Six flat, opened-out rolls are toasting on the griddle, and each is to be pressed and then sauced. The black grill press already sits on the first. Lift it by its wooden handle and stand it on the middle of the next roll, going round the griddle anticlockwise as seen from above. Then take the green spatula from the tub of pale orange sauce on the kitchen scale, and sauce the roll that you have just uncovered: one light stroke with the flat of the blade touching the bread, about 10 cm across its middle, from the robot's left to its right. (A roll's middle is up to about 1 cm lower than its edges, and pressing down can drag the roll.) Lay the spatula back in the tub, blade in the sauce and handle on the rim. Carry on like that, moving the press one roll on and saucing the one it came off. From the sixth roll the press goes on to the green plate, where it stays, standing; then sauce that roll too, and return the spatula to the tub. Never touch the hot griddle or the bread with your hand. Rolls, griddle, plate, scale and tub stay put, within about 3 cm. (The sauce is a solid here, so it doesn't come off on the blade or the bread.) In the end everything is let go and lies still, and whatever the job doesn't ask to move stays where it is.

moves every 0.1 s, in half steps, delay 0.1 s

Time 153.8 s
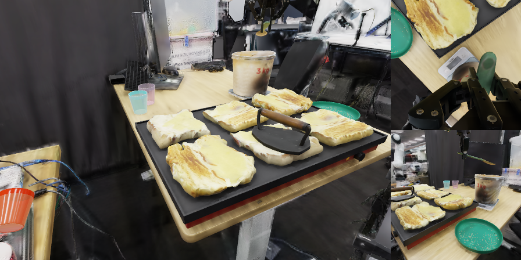C529 R556524469502600506402501521021e596449349

R463630552477506506490
R463614526474502508490
R467584513480500509490
R468562507488500508490
R471538501492500509490
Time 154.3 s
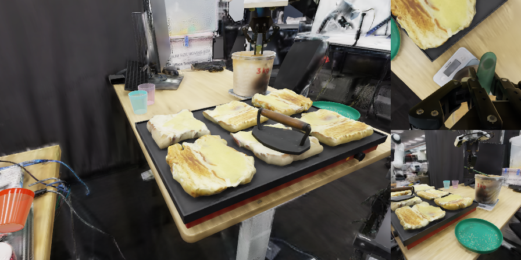C529 R555544475502600496403503524021e593466364

R472522497492500509490
R472514497494500509490
R476512496494500509490
R477514494492500509490
R479516494492500509490
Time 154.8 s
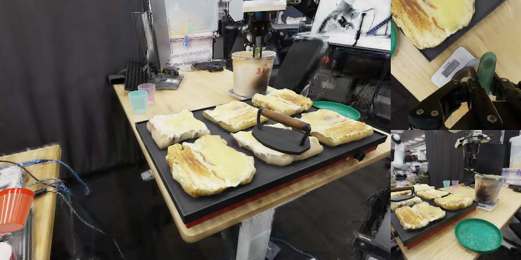C529 R554545475501600496403502523021e593469365

R482514497495500507490
R490512500
R492508499
R496504499
R498502500
